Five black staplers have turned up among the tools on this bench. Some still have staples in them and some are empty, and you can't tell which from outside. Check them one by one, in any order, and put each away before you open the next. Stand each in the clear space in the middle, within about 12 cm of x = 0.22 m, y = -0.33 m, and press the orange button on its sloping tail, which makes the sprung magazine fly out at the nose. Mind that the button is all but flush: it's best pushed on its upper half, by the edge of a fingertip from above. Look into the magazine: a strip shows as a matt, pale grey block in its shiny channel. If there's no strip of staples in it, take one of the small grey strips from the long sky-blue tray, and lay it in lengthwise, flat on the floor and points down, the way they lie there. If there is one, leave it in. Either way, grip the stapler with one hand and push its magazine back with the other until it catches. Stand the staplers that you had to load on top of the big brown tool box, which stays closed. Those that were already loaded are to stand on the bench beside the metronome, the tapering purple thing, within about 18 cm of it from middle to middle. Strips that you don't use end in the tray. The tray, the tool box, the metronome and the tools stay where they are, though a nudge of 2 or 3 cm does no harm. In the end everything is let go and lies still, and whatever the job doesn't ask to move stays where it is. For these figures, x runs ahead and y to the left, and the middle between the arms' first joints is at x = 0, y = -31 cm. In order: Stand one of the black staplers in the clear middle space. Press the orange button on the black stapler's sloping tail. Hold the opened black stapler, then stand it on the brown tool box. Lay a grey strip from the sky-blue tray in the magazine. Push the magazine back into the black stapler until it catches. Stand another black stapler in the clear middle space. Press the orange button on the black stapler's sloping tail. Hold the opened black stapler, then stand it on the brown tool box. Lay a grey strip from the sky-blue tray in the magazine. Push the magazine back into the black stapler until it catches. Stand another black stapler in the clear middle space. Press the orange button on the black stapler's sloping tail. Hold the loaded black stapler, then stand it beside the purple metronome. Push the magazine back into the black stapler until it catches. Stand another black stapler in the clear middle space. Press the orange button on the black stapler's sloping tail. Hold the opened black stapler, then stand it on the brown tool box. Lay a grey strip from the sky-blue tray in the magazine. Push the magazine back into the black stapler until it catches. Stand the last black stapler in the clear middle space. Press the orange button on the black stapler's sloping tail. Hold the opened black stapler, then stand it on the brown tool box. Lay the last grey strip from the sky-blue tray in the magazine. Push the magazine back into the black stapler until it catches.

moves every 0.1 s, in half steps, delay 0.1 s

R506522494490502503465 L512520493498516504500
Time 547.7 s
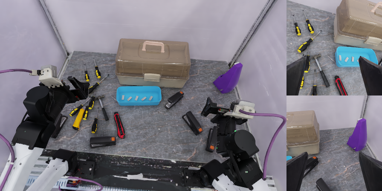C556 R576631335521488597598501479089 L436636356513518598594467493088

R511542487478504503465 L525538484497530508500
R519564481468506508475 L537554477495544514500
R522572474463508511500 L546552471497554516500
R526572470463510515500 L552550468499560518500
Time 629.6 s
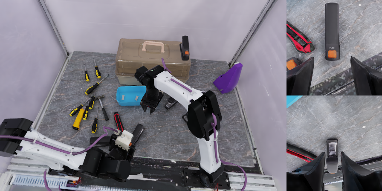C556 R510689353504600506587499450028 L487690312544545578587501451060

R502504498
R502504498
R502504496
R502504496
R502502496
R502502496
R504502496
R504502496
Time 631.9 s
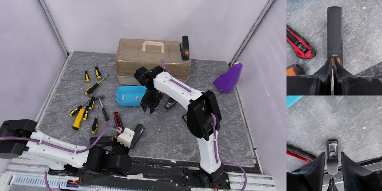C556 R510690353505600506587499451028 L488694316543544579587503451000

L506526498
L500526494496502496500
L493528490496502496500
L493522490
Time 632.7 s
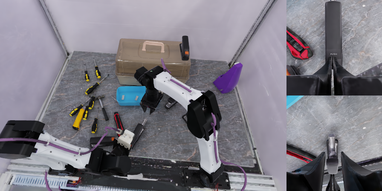C556 R510690353505600506587499451028 L488697317544543579587501451000

L491518493
L491498487
L489478481496502504500
L486456477496502506500
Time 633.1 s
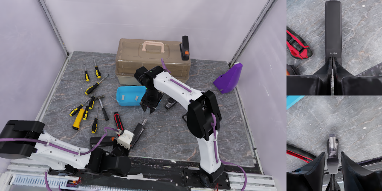C556 R510690353505600506587499451028 L488698316544543579587500451000

L493432478
L505434486
L506450494502496496500
L500470502
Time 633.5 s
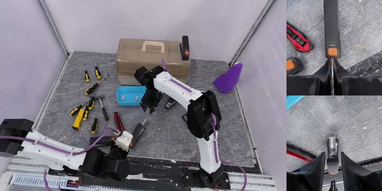C556 R510690353505600506587499451028 L486693312545546576586502449000

L504472506504496496500
L510468505503496492500
L514466505503496490500
L514468505503496490500
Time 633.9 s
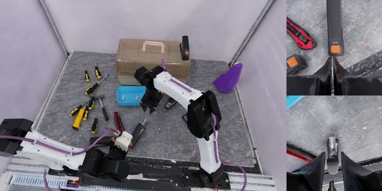C556 R510690353505600506587499451028 L485693312543548577586504449000

L512472503503498492500
L506482504504498494500
L500492502
hold
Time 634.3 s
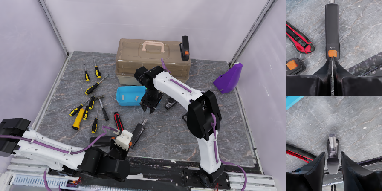C556 R510690353505600506587499451028 L487689312544545578587501450000

hold
hold
hold
R489500519510496495495 L500502498498502502540
R477500540519492491495 L500502500498500502540
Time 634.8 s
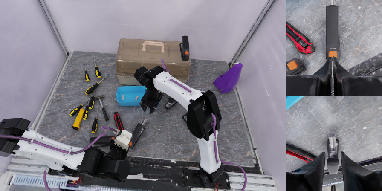C556 R510690353505600507587499451028 L487689313544544578587501451004

R464500563531488484500 L505504508502500500540
R461502571539484477500 L511508517504500498510
R463502577542484475500 L518508525506500496506
R468500582546484473500 L518514533508500495500
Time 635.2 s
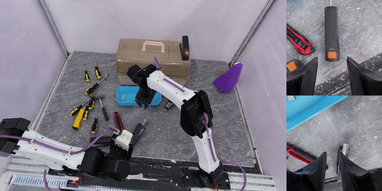C556 R503690361509598519589501455024 L488688313545543578587500450047

R470498588548484473500 L515534539508500499500
R468496592550484475500 L517546541510502499500
R468504594550484475500 L521550541510502497500
R472508592549484477500 L527546536510504493500
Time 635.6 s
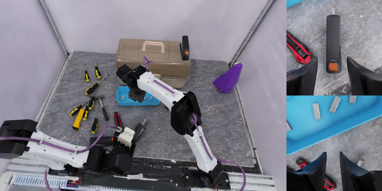C556 R497691372516591539592500462024 L489692319543539582588502452047

R481506575541488481500 L526528524505506490500
R492514561529490486500 L525520516503506490500
R497514550524494492500 L521514513501506490500
R501522542518496493500 L513520511499506492500
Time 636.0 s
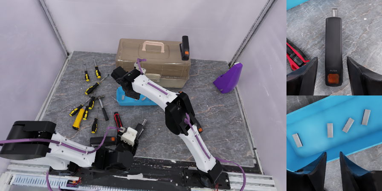C556 R493694381519583552594500467024 L492696323544534583588503453047

R506526534514498493500 L505522510500506496500
R510532525509498491500 L501522508500506498500
R513534519507498491500 L503520508
R515530519505498492500 L501522508
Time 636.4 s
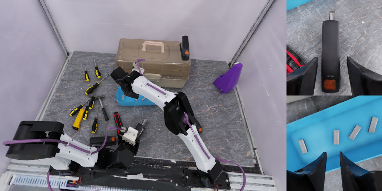C556 R492696384517581556595502469024 L494697324545532584588501452047

R515528519505500492500 L499524508
R517526521506500494500 L498524506
R517528519506500494500 L496526506498504500500
R517524517505500492500 L494524504
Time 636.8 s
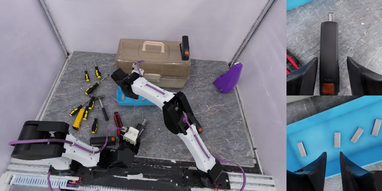C556 R492699385517580557595501469024 L495698325545531584588501452047

R515516515506500494500 L494520504
R515512513506500494500 L494516504
R515510511506500494500 L492516503
R517510511503500492500 L492516503
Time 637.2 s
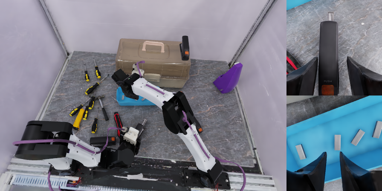C556 R492701385517580557595502469024 L495699325545531584588500452047

R517508511503500492500 L492518503498504504500
R515504509504502494500 L492516503498504504500
R511506507 L496510500
R506506502
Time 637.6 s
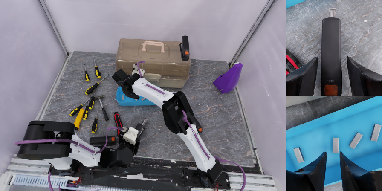C556 R493701387519579558595500469024 L494701325545532583587502452047

R502504500
hold
hold
hold
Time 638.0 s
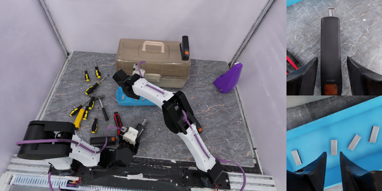C556 R494702387520578559595499469024 L494701325547532582587501450047

hold
R500512504 L500500500500500500460
R503520508 L498500500500500500460
R505522510 L498500500500500500465
R507522510 L500498500500500500472
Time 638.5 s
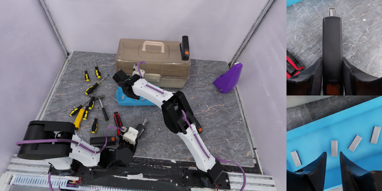C556 R494703387520578559595499469024 L494701325547532582587501450029

R505518512 L500500500500500500472
R501514512 L498500500500500500472
R499512508
R498514506
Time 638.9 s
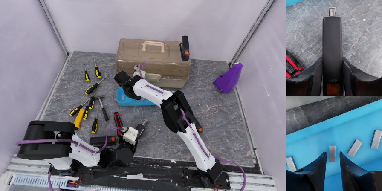C556 R495706389521578558595498468024 L494701325547532582587501450029

R498514506
R499514508
R498510506
R498506504
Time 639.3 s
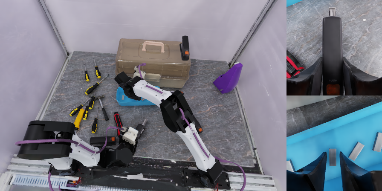C556 R495709390521578559595498468024 L494701325547532582587501450029

hold
hold
hold
R498500500498500502476
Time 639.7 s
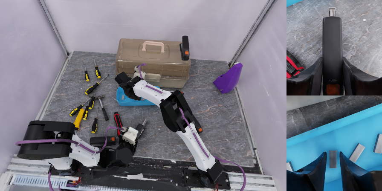C556 R495709390521578559595499468024 L494701325547532582587501450029

R498500500498500502476
R498500498498500502486
R498500498498500502490
R498500498498500502490
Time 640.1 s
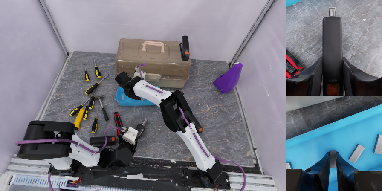C556 R496709390521578559595499468011 L494701325547532582587501450029

R498500498498500500490
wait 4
R495484492
R495470488
R493458484
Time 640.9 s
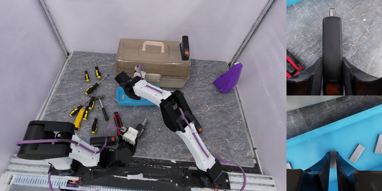C556 R496709390521579558595498468011 L494701325547532582587501450029

R493446484
R491450489
R489458489506502504490
R489460493506502506490
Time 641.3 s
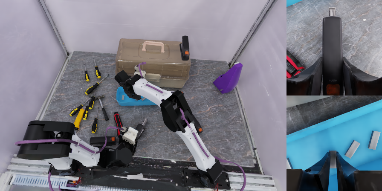C556 R496707388522580556595495469011 L494701325547532582587501450029

R490462497508502505490
R490462499508502505490
R490462499508502505490
R492462499508502505490
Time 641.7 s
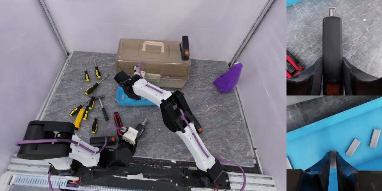C556 R496707388522580556595496468011 L494701325547532582587501450029

R494464500506502504490
R500472502506502502490
R504490502
R506502502
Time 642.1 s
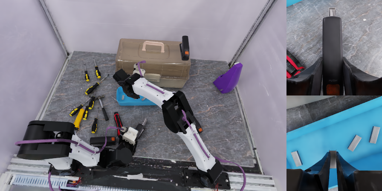C556 R494702388520579558595500468011 L494701325547532582587501450029

R506508502
R506508502
R506508502
R504508500
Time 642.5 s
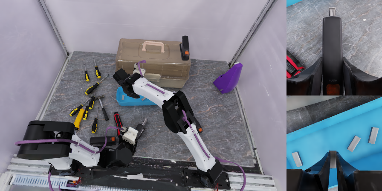C556 R494701388521578559595500467011 L494701325547532582587501450029

R504510500
R502510500
R502508498
R502508500
R502506500
R500506500
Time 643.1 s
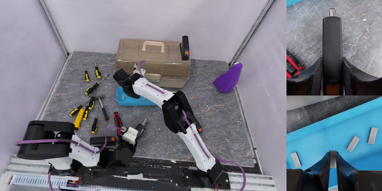C556 R495702388521578558594499467011 L494701325547532582587501450029

R500504500
R500504500
R500504502
R500504500
R500504500
R500504500
hold
R500504500
hold
R495478492
R493454484
R499424454496502502490
R501396430496506504490
R516406411496510506490
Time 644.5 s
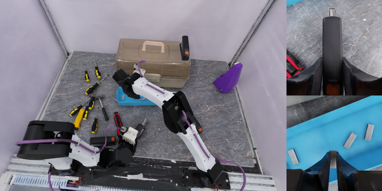C556 R495700385523579556594496467011 L494701325547532582587501450029

R530418404497514510490
R543446401495518508490
R531468432497516508490
R526482434495516508490
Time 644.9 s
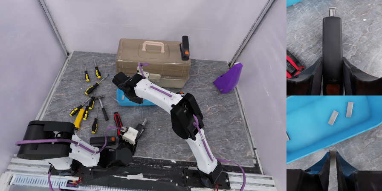C556 R500691371525581553593496463011 L494701325547532582587501450029

R525486428495516510490
R532484414493518511490
R521474430495514512490
R508478439497514516490
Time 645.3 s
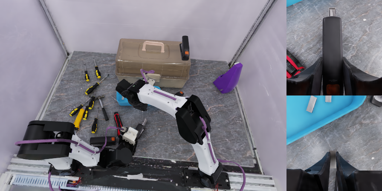C556 R506693361529582549590494457011 L494701325547532582587501450029

R504494446495512514490
R506510441493510511490
R499508450495508512490
R492498464499508514490
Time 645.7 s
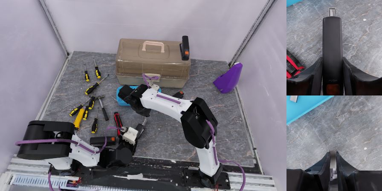C556 R509694354531584546588493453011 L494701325547532582587501450029

R486494477501506514490
R483494485501504514490
R481498487501502512490
R483502487499502510490
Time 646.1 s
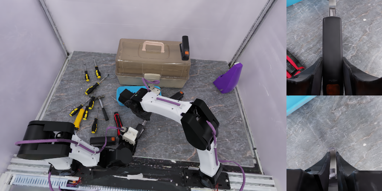C556 R509696351531584545587495451011 L494701325547532582587501450029

R481502487499502510490
R483506485499502510490
R485508485499502508490
R487506485497502508490
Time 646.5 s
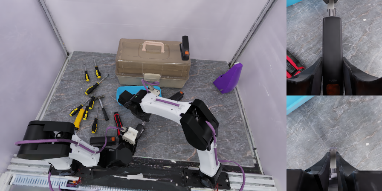C556 R509698350530584546587496450011 L494701325547532582587501450029

R487498489499502508490
R489496491497502508490
R491496489496500506490
R491496489496500506490
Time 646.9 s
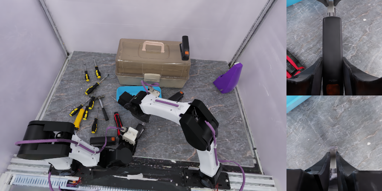C556 R508699350529584546587497450011 L494701325547532582587501450029

R491496491496500506490
R493494492
R496492496
R498492498
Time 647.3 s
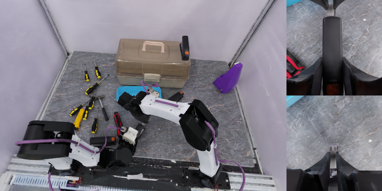C556 R507699349528585544587498450011 L494701325547532582587501450029

R500492500
R500494500
hold
hold
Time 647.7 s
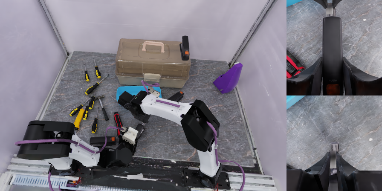C556 R507698349526586544587499450011 L494701325547532582587501450029

hold
R504504500
R504508500500500496490
R506510498
R506512498498500494490
R506514498498500494490
R506516500498500494490
R506516500
R506516500
R506516500
R506516500498500494490
R506516500498500494490
R506514500498500494490
R506514500
R504512500
R502506502
